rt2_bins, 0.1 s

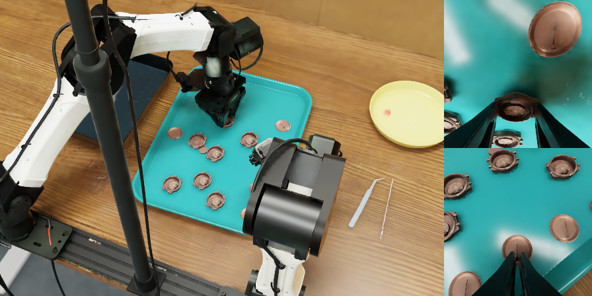R 255 -147 24, 33 57 -75, 85 -52 -2, 2. L 398 -9 22, -4 -14 -99, 98 -22 -1, 37. Camera -343 -303 999, 55 22 -81, 38 -93 0

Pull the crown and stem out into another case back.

0 128 128 127 128 129 128 255 128 128 128 128 127 128 185
